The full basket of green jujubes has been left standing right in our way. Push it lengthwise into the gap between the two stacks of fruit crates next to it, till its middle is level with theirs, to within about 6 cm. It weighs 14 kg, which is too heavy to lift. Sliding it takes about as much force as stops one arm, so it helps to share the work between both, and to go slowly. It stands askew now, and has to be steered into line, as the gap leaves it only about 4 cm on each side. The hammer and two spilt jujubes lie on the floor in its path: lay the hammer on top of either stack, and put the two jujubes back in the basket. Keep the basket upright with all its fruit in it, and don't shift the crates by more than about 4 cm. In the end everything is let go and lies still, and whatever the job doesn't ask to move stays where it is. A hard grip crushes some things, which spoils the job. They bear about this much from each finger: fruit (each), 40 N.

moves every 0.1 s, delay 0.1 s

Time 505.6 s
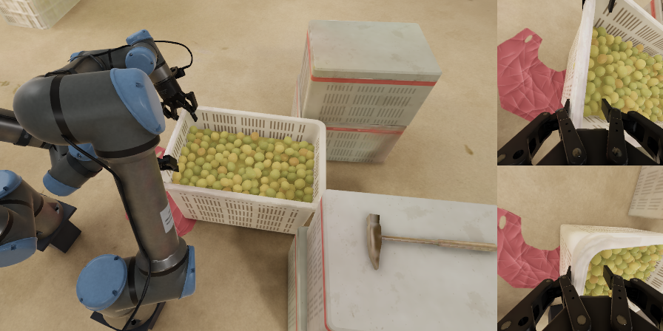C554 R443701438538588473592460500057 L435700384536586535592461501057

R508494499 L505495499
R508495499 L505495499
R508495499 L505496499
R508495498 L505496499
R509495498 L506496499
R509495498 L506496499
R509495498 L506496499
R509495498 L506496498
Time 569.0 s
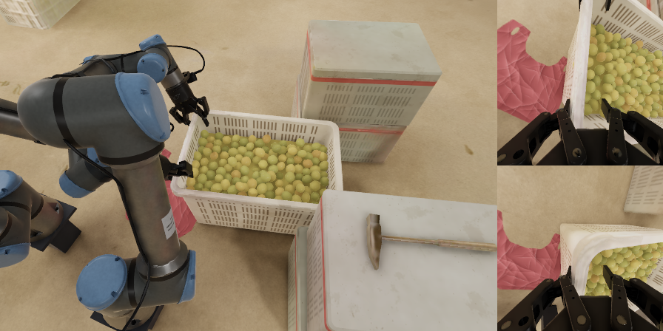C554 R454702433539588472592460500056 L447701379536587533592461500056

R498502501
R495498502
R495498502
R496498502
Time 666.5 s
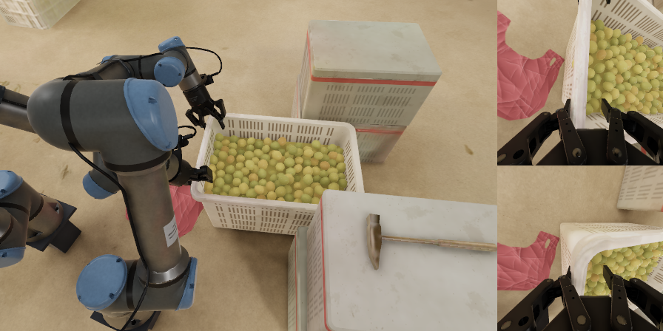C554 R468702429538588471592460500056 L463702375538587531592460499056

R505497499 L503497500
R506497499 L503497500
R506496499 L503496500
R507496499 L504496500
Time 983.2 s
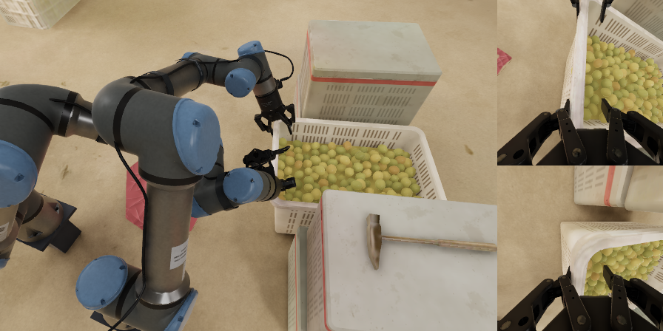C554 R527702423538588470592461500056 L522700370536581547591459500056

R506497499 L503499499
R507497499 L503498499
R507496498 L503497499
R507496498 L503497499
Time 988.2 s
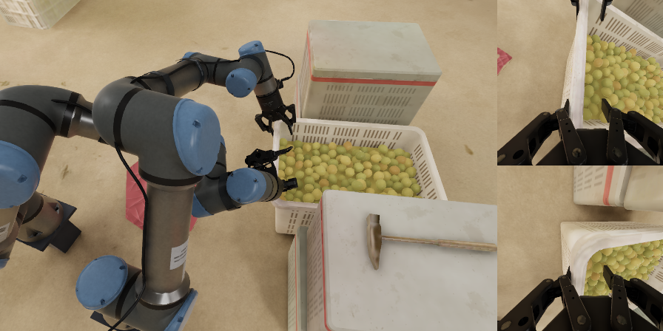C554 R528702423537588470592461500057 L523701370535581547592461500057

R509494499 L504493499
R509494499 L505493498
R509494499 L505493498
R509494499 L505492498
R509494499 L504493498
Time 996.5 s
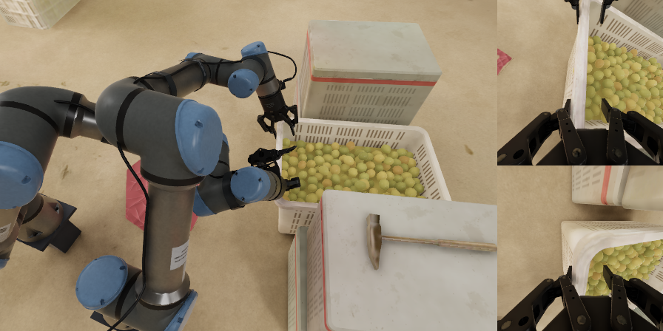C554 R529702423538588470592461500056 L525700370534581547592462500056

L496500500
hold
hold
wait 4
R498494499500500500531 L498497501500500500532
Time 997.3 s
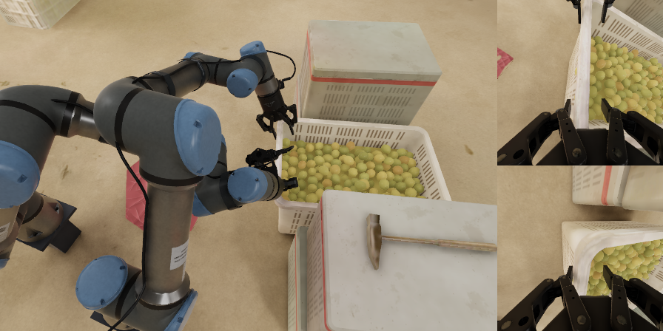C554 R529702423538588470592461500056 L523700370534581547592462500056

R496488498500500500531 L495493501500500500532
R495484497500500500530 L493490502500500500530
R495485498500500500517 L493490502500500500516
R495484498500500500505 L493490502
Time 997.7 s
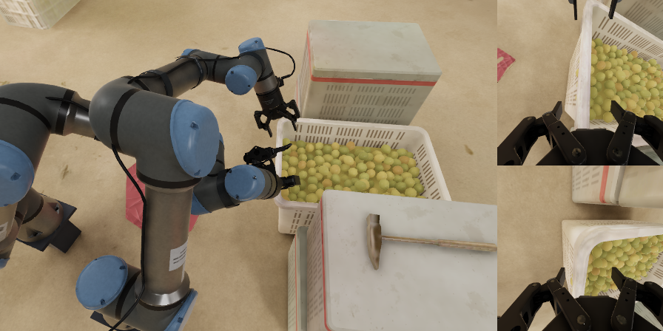C554 R528698422538588470592461500084 L522698370534581547592462500086

R495484498 L493490502
R495483498 L493490502
R496487499 L494492502
R494488499 L491493502
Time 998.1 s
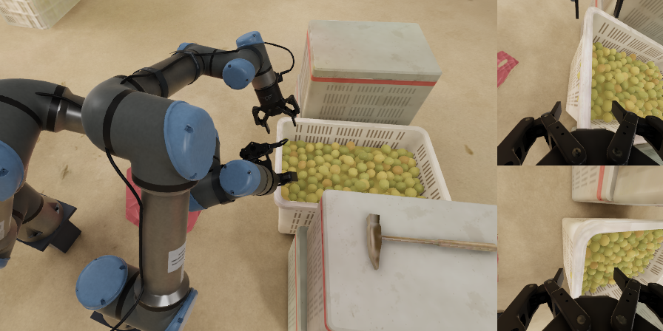C554 R526692421538588470592461500087 L519695371534581547592462500088

R493490498 L489493502
R491490497 L487493502
R492492497 L489494502
R492493497 L489495502
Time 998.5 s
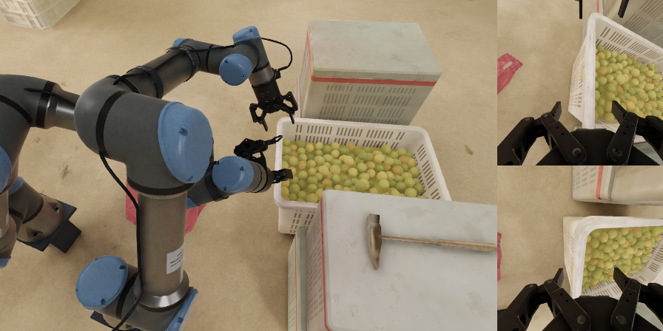C554 R524688420538588470592461500087 L515693371534581547592462500088

R494494498 L491495502
R494495498 L492495502
R495496499 L493497502
R495497499 L493498502
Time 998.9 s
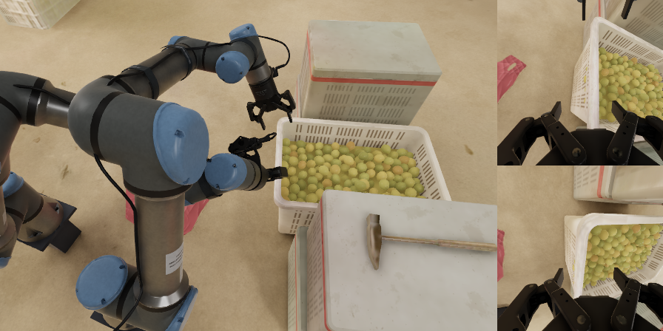C554 R522686419538588470592461500087 L512691372534581547592462500088

R495499499 L493498501
R495499499 L494498501
R495499499 L494498501
R496499499 L495499501
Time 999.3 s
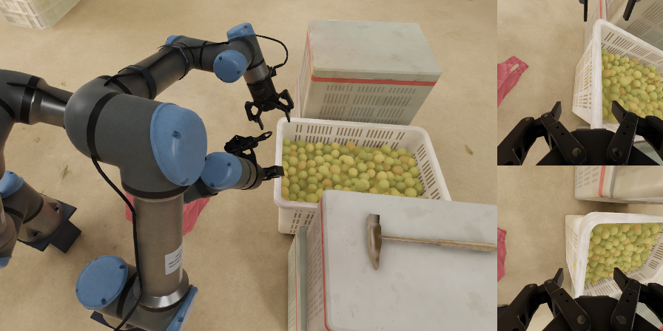C554 R520685419538588470592461500087 L509691372534581547592462500088

R497499499 L495499501
R497499499 L496499501
R497499499 L496499501
R497500499 L497499501
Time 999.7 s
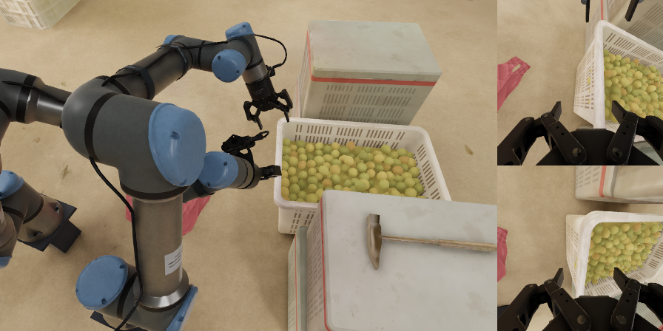C554 R519685418538588470592461500087 L508690373534581547592462500088

R497500500 L497499501
R497500500 L498498501
R497499500 L497498500
R498499499 L497499500
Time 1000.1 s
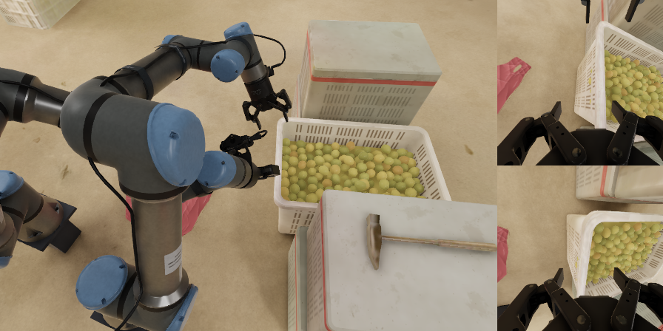C554 R519685418538588470592461500087 L507690373534581547592462500088

R498499500 L497500500
R498500500 L498499501
R497500500 L498499501
R498500500 L497499501
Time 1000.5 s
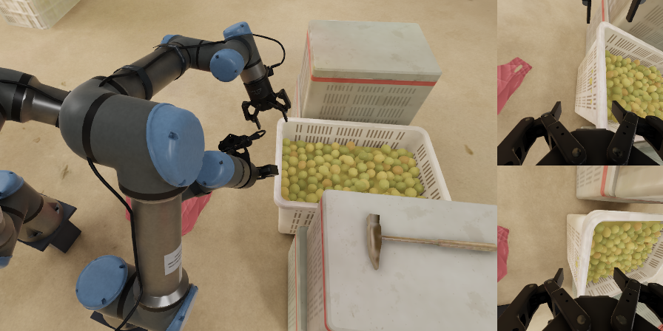C554 R518684418538588470592461500087 L506690373534581547592462500088

R498499499 L497499500
R498499499 L497499500
R498500499 L498499500
hold
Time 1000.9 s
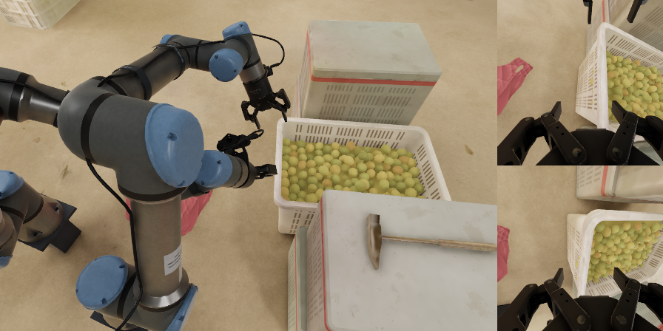C554 R518684418538588470592461500087 L505690373534581547592462500088

hold
hold
hold
hold
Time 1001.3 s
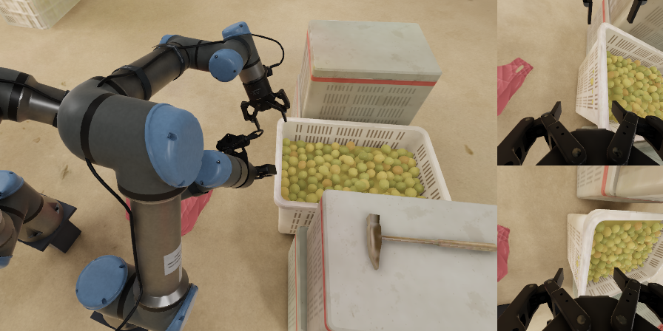C554 R517684418538588470592461500087 L504690373534581547592462500088

hold
hold
hold
hold
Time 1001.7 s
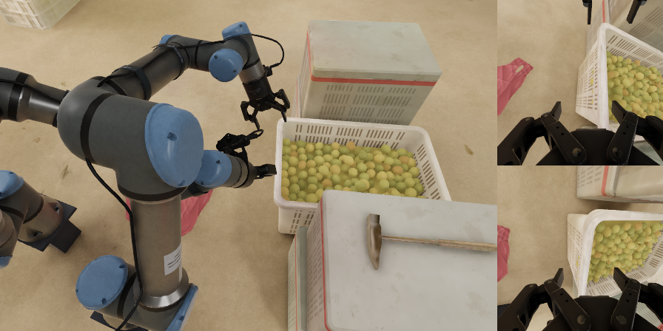C554 R517684418538588470592461500087 L504690373534581547592462500088

hold
hold
hold
hold
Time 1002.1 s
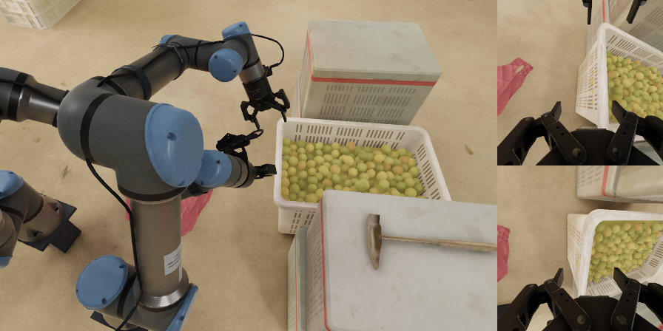C554 R517684418538588470592461500087 L504690373534581547592462500088

done
